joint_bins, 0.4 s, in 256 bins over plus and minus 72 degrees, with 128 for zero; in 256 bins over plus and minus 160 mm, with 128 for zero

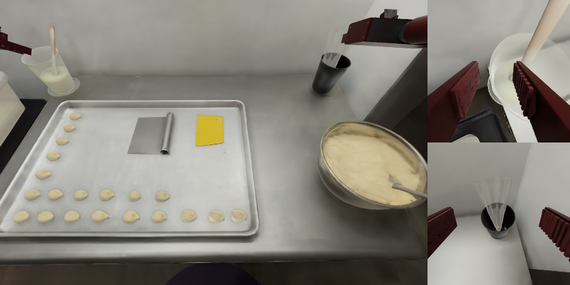R joints 49 45 -23 -99 58 60 72, 733 -405 245, 84 -10 -54, -12 -99 0, 88. L joints -30 39 13 -43 -127 61 33, 823 643 155, 59 -34 -73, -35 -92 14, 33. Base. Head 0 54. Camera 182 1 534, 58 0 -82, 1 -100 0

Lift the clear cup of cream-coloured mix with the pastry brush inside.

128 128 128 128 128 128 128 243 134 133 128 135 124 125 132 90 128 128 128 128 128
